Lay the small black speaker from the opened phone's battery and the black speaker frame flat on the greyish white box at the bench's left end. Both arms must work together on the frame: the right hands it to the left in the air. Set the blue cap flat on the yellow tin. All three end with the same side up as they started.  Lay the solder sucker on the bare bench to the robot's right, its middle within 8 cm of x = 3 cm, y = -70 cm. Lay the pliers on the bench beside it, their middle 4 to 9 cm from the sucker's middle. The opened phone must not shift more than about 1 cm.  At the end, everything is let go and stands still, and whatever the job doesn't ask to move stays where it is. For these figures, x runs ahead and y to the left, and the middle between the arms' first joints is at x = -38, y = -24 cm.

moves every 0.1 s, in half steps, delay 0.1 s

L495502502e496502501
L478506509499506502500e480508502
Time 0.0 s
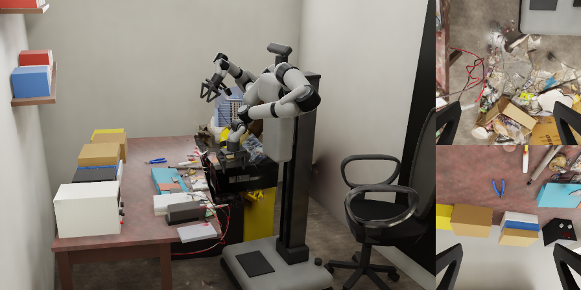C521 R482636756448583481537501407089e547631824 L516690653503600500593497536090e580601620

L460516518499514502500e461516503
L439522527497522503500e440522508
L423524536494530504500e421522514
L413528548492536504500e407520524
L405524551488540504500e398516536
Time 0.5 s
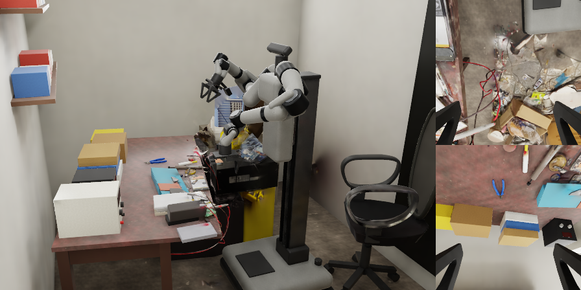C521 R482636756448583481537501407089e547631824 L505697659504600498598497521090e569605623

L401520556483542505500e394510547
L400514560481544506500e395502558
L403508559476544507500e400496566
L407500554474544508500e411490572
L416494551476540507500e424488571
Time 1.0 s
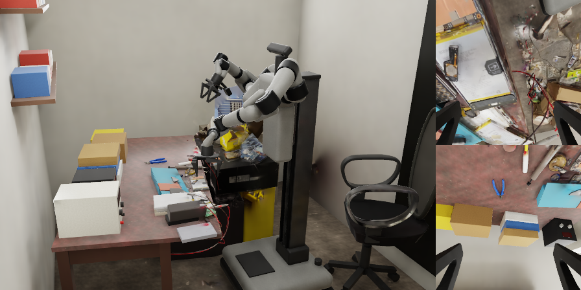C521 R482636756448583481537501407089e547631824 L484704670499598482599499486090e545608634

L428488542478532507500e439486563
L442486532481524506500e456488552
L463488521487516506500e473492535
L480490510494506504500e488494515
L489492502
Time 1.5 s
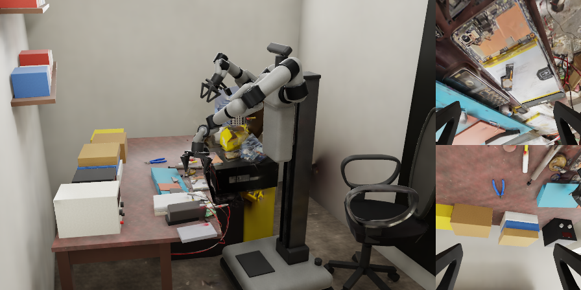C521 R482636756448583481537501407089e547631824 L472704678490595469594498465090e533606646

L490492499
L492492499
L491492501
L491494501
L494496500
L496496501
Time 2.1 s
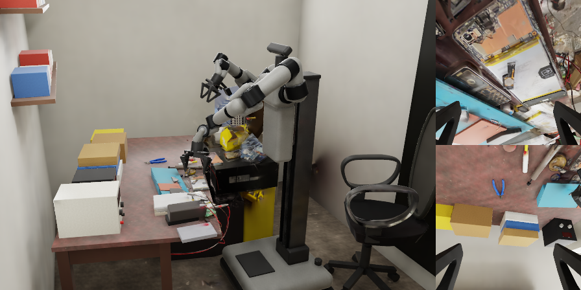C521 R482636756448583481537501407089e547631824 L472703678490594469594499465090e533605647

L498498499
hold
hold
hold
L501504498500500500460
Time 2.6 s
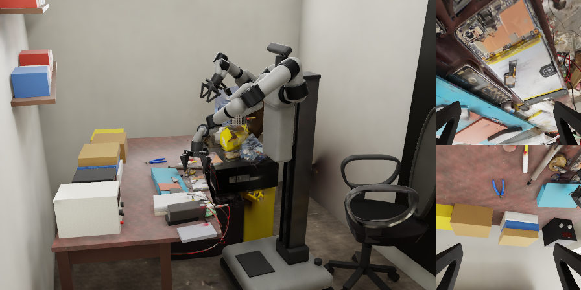C521 R482636756448583481537501407089e547631824 L471703678489594468594499465090e533605647

L501506496500500500460
L499508496500500500460
L499508496500502500474
L501512496500502500490
L503514497
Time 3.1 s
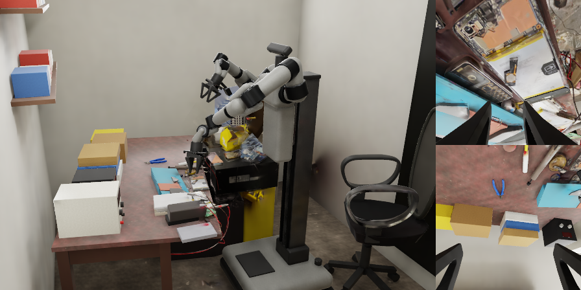C521 R482636756448583481537501407089e547631824 L471703676489594468594499465029e533605647

L501516496
L501512498
L501512498
L500512500
L501514498
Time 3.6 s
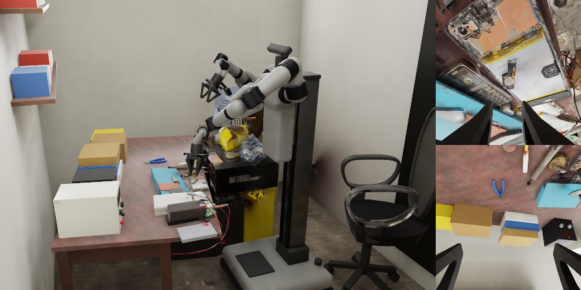C521 R482636756448583481537501407089e547631824 L471705675489594467594499465028e533607647

L501512498
L500512500
L501514498
L501514498
L502512501
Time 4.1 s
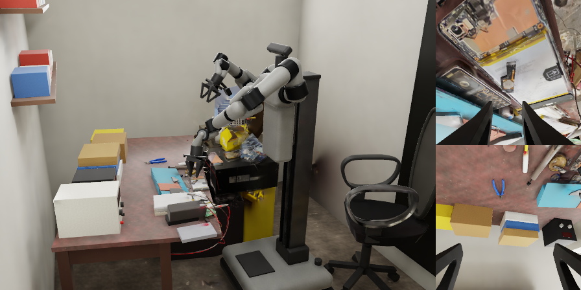C521 R482636756448583481537501407089e547631824 L471707674489594467594499466028e533608646

L500512500
L500514500
L500516500
L500514500
L499512502
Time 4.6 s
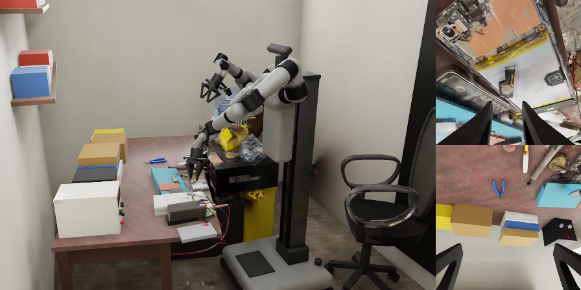C521 R482636756448583481537501407089e547631824 L471710673489594467594499466028e533609647

L500512500
L500514500
L500514500
L499512502
L501510504
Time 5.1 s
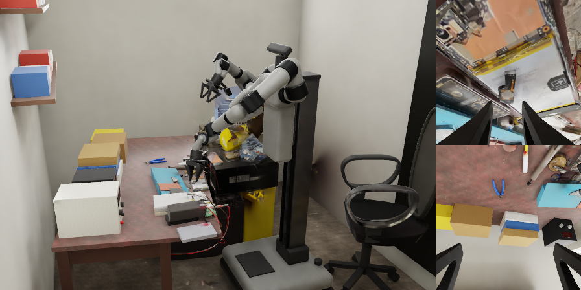C521 R482636756448583481537501407089e547631824 L471712673489594467594499466028e533611647

L501508504
L501510503
L501510503
L501510503
L501510504
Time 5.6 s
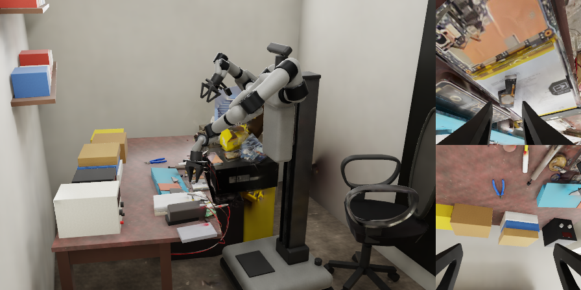C521 R482636756448583481537501407089e547631824 L471713673489594467594499466028e533612647

L501510503
L501510504
L501510503
L501510503
L501510503
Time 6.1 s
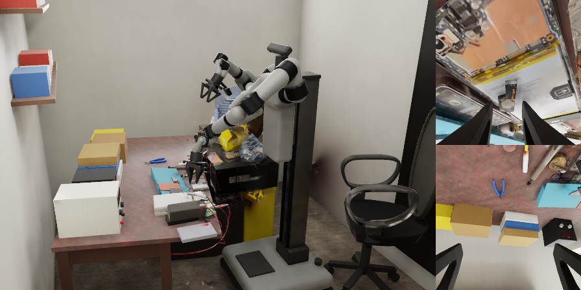C521 R482636756448583481537501407089e547631824 L470714673489594467594499465028e532612647

L500500500500500500500
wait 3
L501502503500500500472
L502502501500500500472
L502502501500500500486
L503502499500500500489
L501502498500500500489
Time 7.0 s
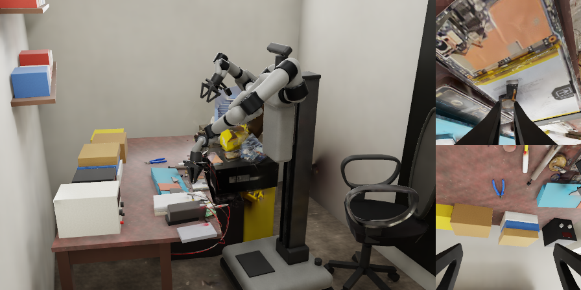C521 R482636756448583481537501407089e547631824 L470714673489594467594499465012e532612647

L501502498500500500489
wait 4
L500478500
L500454500
L500420500
L498398499
L494392498
L494400498
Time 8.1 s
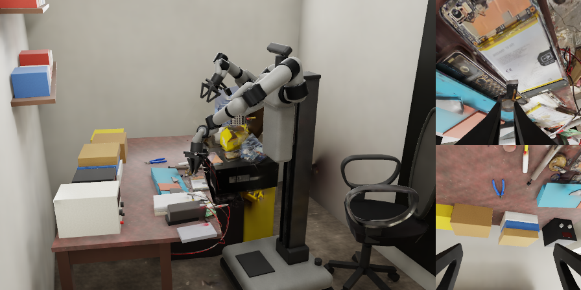C521 R482636756448583481537501407089e547631824 L471700673489594467594499465012e535603645

L500430500
L500450500
L503476503
L505490504
L504494506
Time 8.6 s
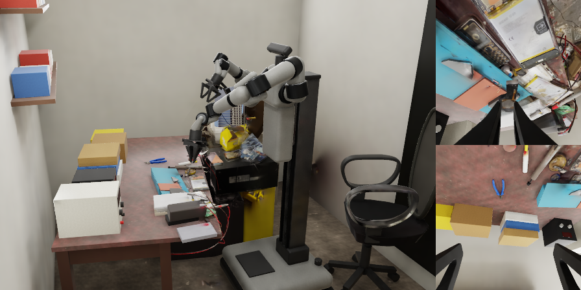C521 R482636756448583481537501407089e547631824 L470687672488593466594499465012e538594644

L504494506
L502494505
L499496502
hold
hold
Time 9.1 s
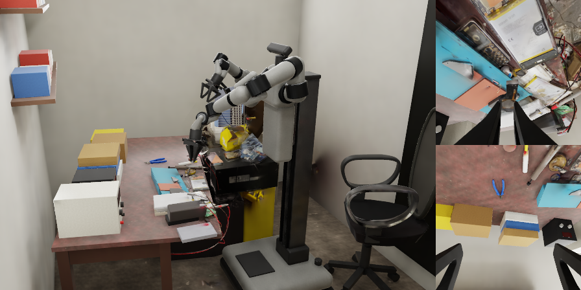C521 R482636756448583481537501407089e547631824 L470687672489594467594499465012e538594644

hold
L494498498e501500498
L478496486500504506490e503502497
L454496467500508513490e505504491
L430494439497512520490e508506488
L417490417496514524490e510510484
L418490403493516525490e513512481
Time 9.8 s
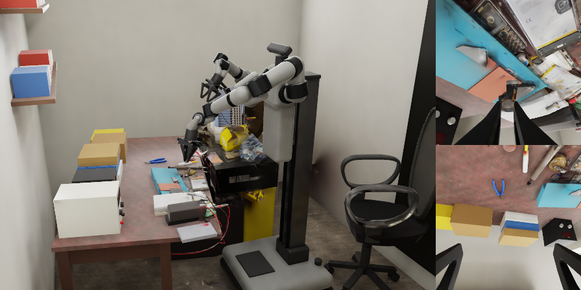C521 R482636756448583481537501407089e547631824 L461685666479592468590506458012e539594642

L421492387491520525490e514514479
L434496370489522519490e516516478
L453500358488522515490e519516477
L475504349488520511490e521516478
L501514343490520503490e521514478
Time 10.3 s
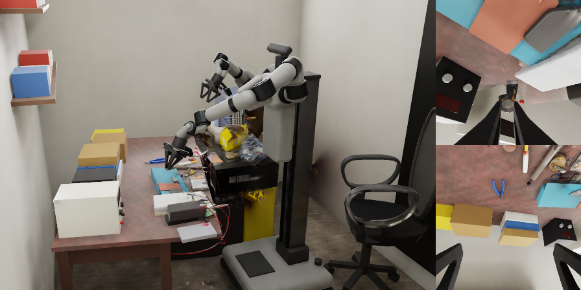C521 R482636756448583481537501407089e547631824 L444683638458585468578516440012e543597638

L525520339491520497490e521516478
L552526340493516491490e523514478
L576532351496512486490e523514478
L594534361500508481490e521514482
L604532375503506480490e519512483
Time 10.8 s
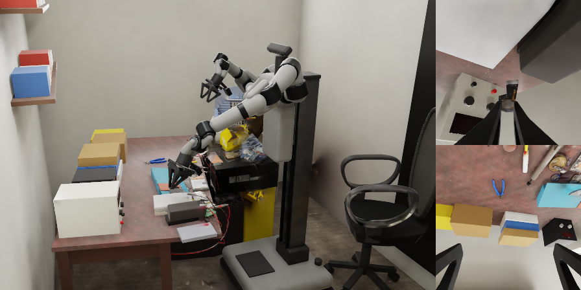C521 R482636756448583481537501407089e547631824 L455687602458586471568508428012e548600633

L608528392504502478490e518510485
L605526414505498479490e515510486
L591520435508498484490e512508491
L572516453507498487490e509506493
L544510471503498492490e506504496
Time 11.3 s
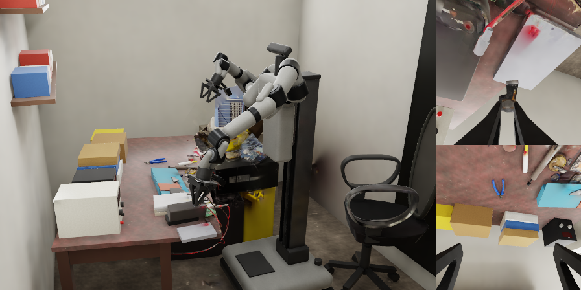C521 R482636756448583481537501407089e547631824 L479692580474593475568500427012e552602629

L517504489e503502499
L504504499
L502504501
L502504501
L502504501
L502504501
hold
